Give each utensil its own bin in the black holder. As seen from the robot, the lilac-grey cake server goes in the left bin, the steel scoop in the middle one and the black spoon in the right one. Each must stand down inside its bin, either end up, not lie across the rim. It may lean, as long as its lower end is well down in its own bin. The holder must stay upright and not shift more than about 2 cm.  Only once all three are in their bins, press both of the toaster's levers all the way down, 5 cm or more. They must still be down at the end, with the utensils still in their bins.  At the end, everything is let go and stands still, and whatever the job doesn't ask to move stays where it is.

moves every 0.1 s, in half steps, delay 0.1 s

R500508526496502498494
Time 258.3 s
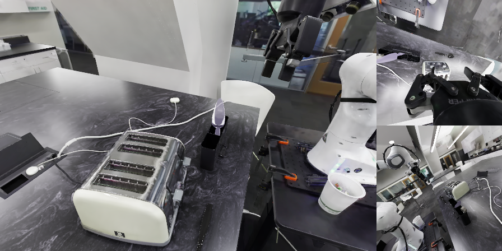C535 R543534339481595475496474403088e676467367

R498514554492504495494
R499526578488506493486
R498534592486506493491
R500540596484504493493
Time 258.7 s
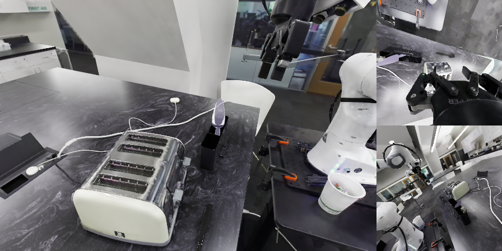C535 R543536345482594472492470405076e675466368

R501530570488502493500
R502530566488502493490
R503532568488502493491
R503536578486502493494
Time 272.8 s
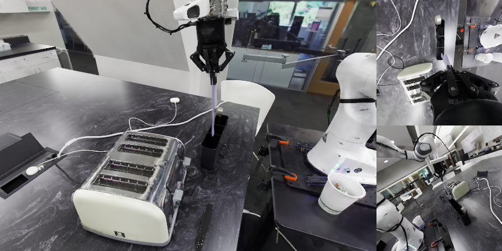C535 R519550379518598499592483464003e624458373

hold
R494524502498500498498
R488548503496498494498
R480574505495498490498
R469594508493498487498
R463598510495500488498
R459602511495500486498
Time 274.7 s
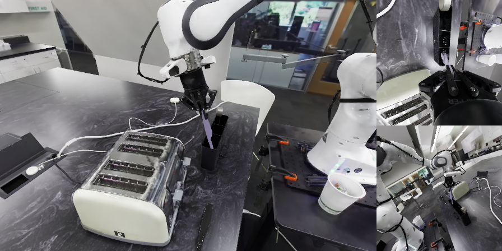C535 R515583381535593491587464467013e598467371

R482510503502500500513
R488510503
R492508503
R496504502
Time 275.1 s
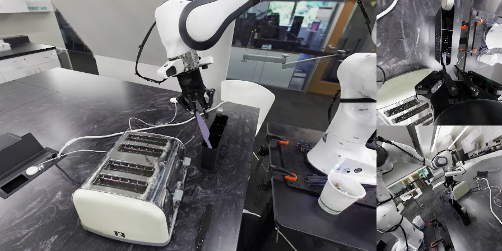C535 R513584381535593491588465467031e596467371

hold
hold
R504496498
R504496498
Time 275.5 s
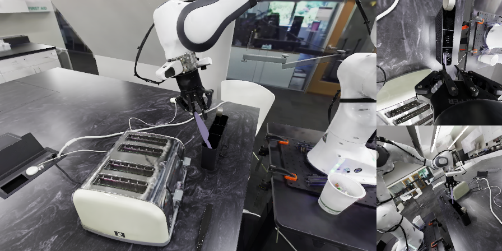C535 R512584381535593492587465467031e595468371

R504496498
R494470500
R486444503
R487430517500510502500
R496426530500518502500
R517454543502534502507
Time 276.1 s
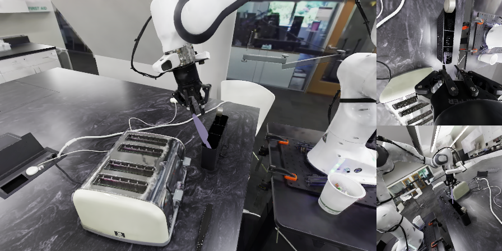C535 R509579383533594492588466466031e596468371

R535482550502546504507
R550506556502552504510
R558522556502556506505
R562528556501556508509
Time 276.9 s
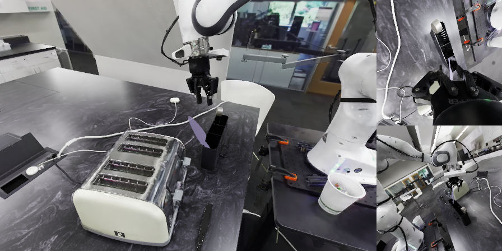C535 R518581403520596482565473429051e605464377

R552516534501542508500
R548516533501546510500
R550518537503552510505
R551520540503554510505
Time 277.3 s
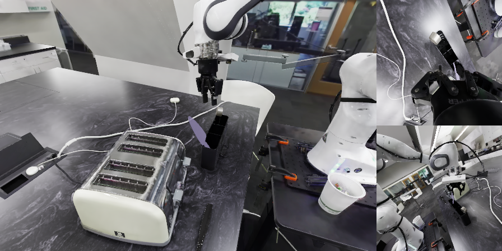C535 R523585411512597480549476416053e610462379

R551518540503556512506
R551518540501556512500
R552518538501556512500
R550516535501552510500
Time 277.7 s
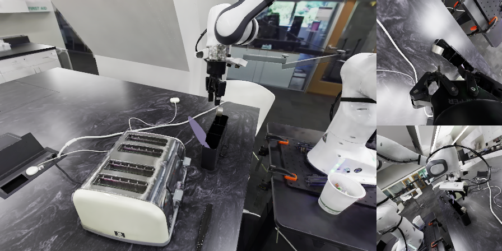C535 R529589419502598480527480406060e615461381

R541510523501540508500
R535506516500534506500
R529504512500530506500
R525504512500528506500
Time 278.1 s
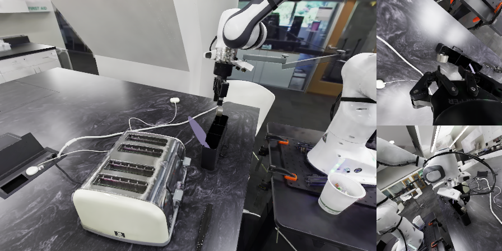C535 R533592425494598481508482402060e618460382

R525502510500524506500
R524502508500520504500
R518498501500516504500
R518498501500514504505
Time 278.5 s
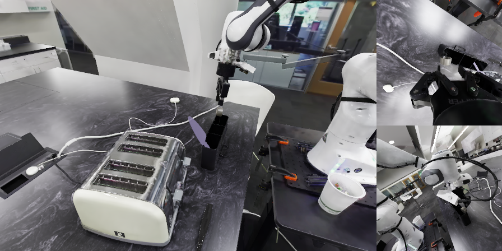C535 R535593428491598483499483402060e619460382

R518498501500516504505
R520500503500516504500
R518498501500514502500
R516496497500510502500
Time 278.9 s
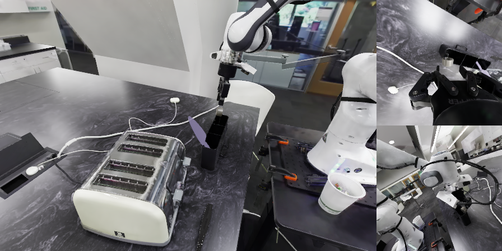C535 R537594430489598484494483402065e620460382

R513494493500508502500
R511494493500506502500
R511494491
R511494491
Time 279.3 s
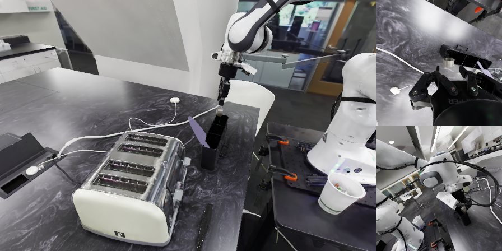C535 R537594431488598484492483402065e620459382

R511494493
R508494495
R504496496
hold
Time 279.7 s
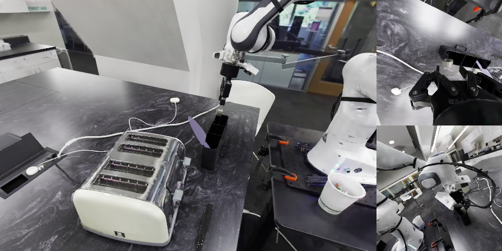C535 R538593430487598484490482402065e622459382

hold
hold
R500504504
R500502504
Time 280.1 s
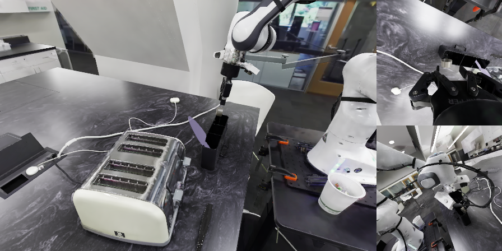C535 R538593429487598484490482402065e623459382

R500502504
R500502504
R500502502
hold
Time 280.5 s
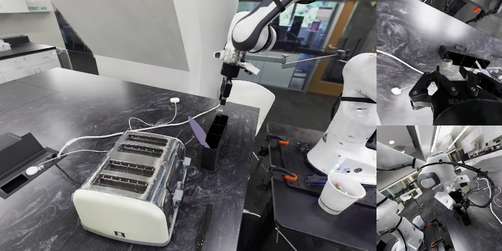C535 R539593429487598484490483402065e623459382

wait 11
R494518500
R492536495
R491554491498502500500
R489568487
R489568487
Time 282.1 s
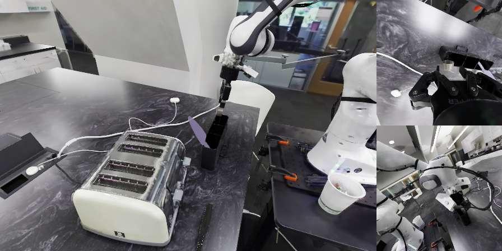C535 R538597429488598484488483402065e619460382

R489564489
R490540493500498502493
R490518497500498502493
R490502499500498504490
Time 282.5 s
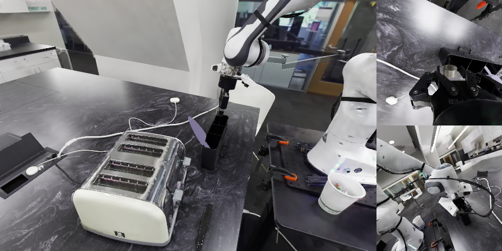C535 R538606428490598484487483402060e611462383

R490494499500498506495
R492494497
R494496496
R494496494
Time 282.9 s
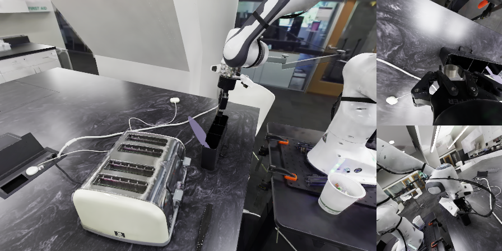C535 R538606428490598485487484402052e610462383

R494496494
R496496496
R498496496
hold
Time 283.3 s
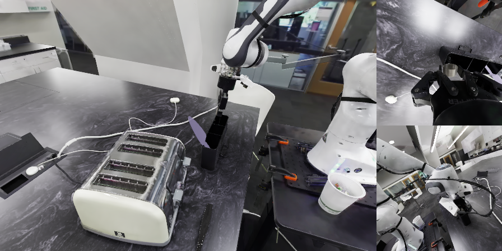C535 R537606428488598484488483402052e610462383

hold
R502498498500500500460
R502498498498500500460
R502498498498500500460
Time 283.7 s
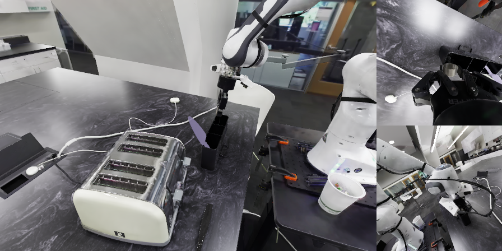C535 R537606428488598484489483402045e610462383

R502498498498500500460
R502498498500500500460
R502498498498500500460
hold
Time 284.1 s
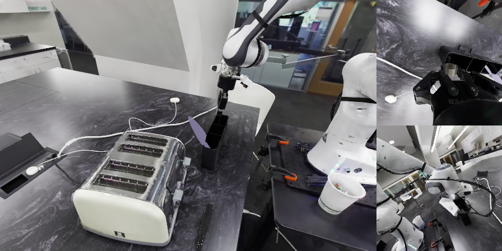C535 R537606428488598484489483402041e611462383

hold
R502498498
R502498496
R502472494502506498490
R503448492506510496490
R505408484510518495490
R506378476512522495490
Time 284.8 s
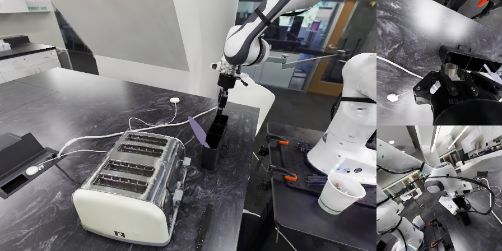C535 R537603428488598486487485402041e614461382

R510358469512526495490
R514348467512526497490
R510366445512526497490
R503386426514526495490
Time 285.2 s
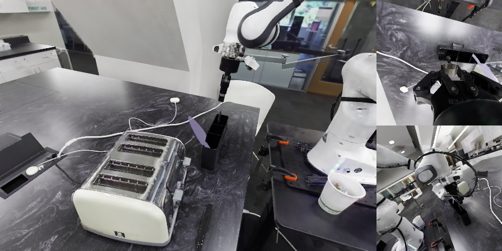C535 R536583424490599492477490403041e631458380

R497434420512522495490
R493472427510516495490
R494500443510512495490
R495512460508510495490
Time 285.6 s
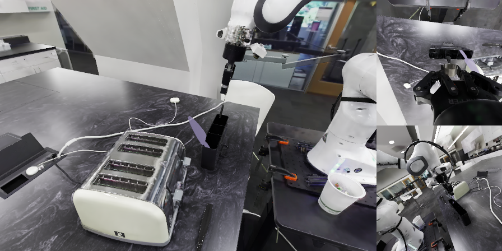C535 R535571411490599496469493405041e644457376

R492512469508510497490
R493508483508508499490
R491506485508506499490
R489504487508506499490
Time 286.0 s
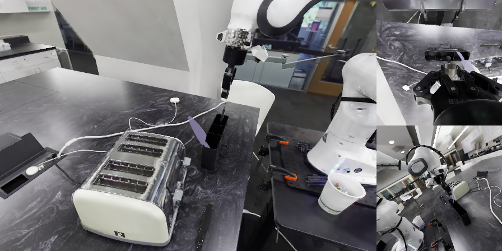C535 R535573406492600497467494406041e644457375

R487504485508506501490
R487506485508506501490
R487506485508506501490
R487506485508506501490
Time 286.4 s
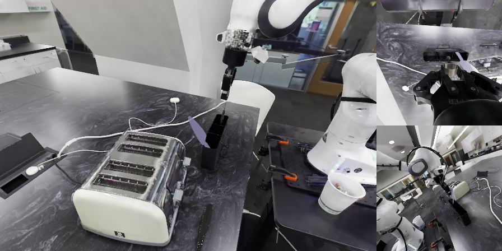C535 R534573403492600497466495406041e644457374

R487506489508504501490
R488504495508504501490
R490504501508504501490
R490504503508504501490
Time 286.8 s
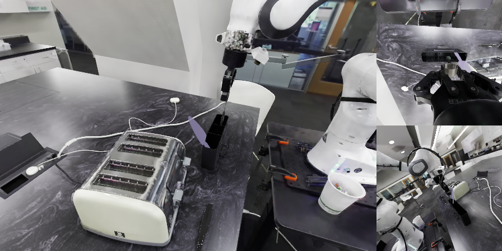C535 R534573401493600497465495406041e644457374

R490504503508504501490
R490504503508504501490
R490504503506504500490
R494506502
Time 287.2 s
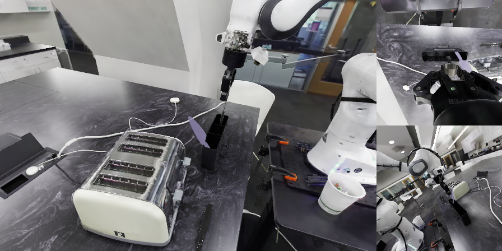C535 R534573401492600500465497407041e644457374

R496506504
R496506504
R498504504
hold
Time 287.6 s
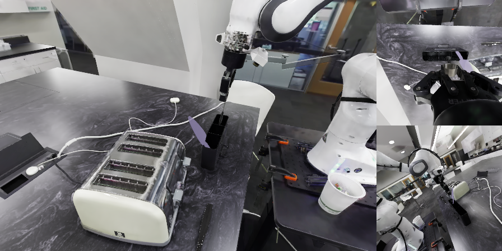C535 R533573401492600501464498407041e643457374

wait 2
R498498502
R498496502
R498496502
R498496502
hold
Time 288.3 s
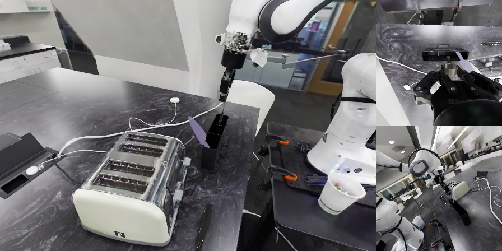C535 R533574401492600501464498407041e643457374

hold
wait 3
R500522502498500498490
R500544502496500494490
R496572504497500492490
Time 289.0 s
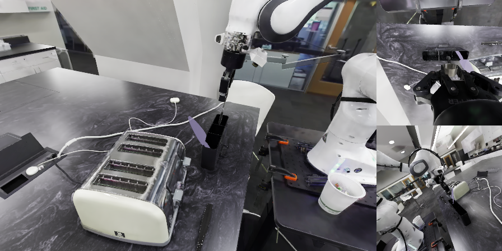C535 R533574401493600501463498407041e641457374

R492592503495500492490
R488590503495500492490
R488594501493500491490
R486594501493500491490
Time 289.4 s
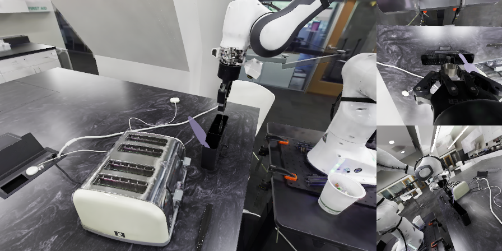C535 R533586402498600500462500407041e632457375

R486568501492498495490
R486562501492498495490
R486560499492498495490
R488558499492498495490
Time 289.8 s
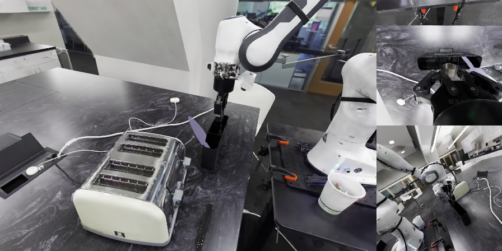C535 R533597402503600498462499408041e620459376

R488560499494498496490
R488544497496498498490
R490526497
R490510495496498502515
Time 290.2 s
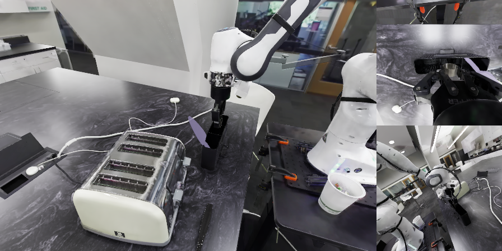C535 R532605403507600497461500408041e612461377

R492502493496498504515
R492498493496498504515
R494498494496498504509
R496500496
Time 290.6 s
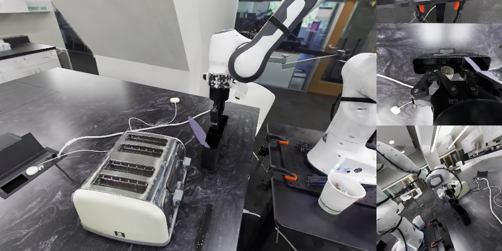C535 R531605403507600496462499408056e611461377

hold
hold
hold
hold
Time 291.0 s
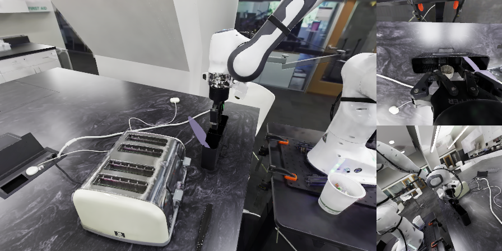C535 R531605402506600495462497407056e611461377

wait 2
R502472500
R502444500
R503402490502494496500
R505368480505486492500
R509386457507476486500
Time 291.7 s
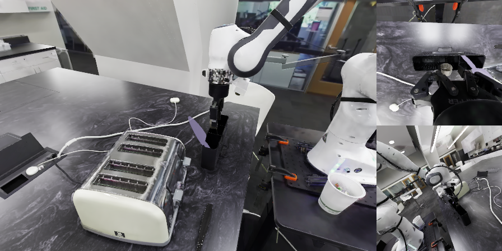C535 R530600402506600495464497407056e614460377

R512420437511468481500
R513462421513464479495
R512490415516464477495
R509500428515472479500
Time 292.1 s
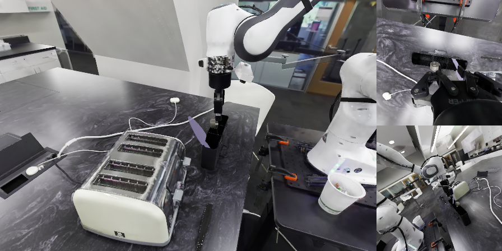C535 R530589391513599498482501402053e621458374

R506504434515472479500
R502506434517472479500
R500504442517474481500
R496506436517474481495
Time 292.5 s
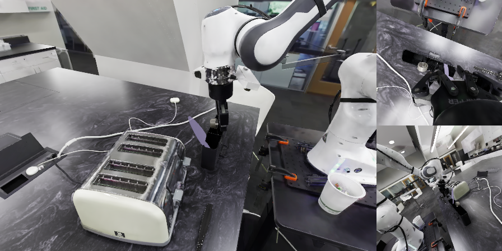C535 R532590377520598505500506400051e618459371

R493506431517472481495
R492504439517474483500
R486506435517472483500
R484508433517472481500
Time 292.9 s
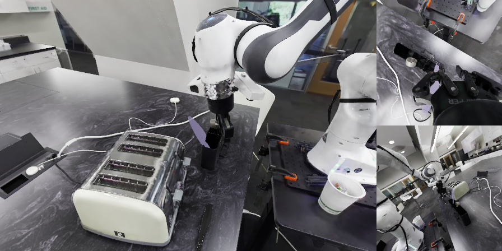C535 R532592365526596513517509402046e613460368

R482508439517474483500
R478510434517472483500
R475510432519470481500
R474508440517472483500
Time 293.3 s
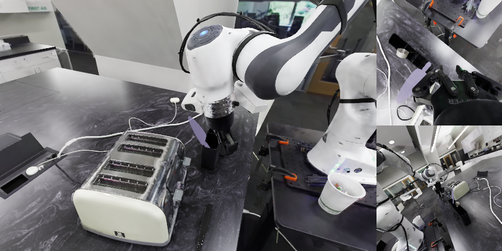C535 R531594353530593522533511406046e606463363

R468510438517470483500
R464512435517466481500
R466510444515470483500
R460512437515468483495
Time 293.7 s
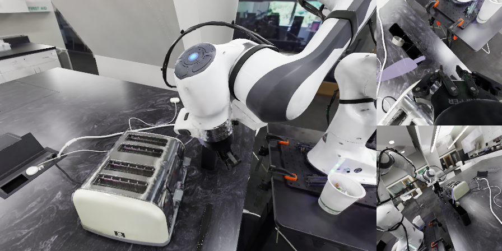C535 R528596341533589531548513413046e598468358

R456514435515466483495
R458512441515468485500
R454514437515468483500
R452514433517468483500
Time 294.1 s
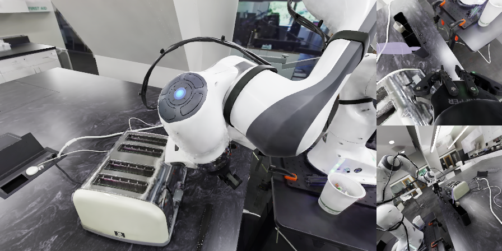C535 R525599330534585540563512423041e590475351

R450512436515470485500
R446514432515468485500
R447516430515468485500
R448514434515470485500
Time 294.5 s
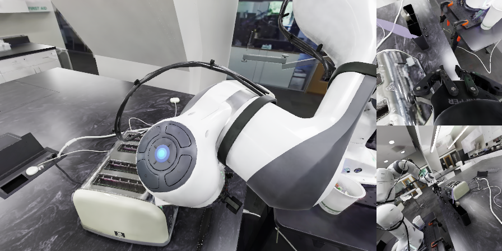C535 R521602318532581550576509436041e583484343

R446522432515468485500
R444528432517466483500
R450524444515472487500
R455538455513476489500
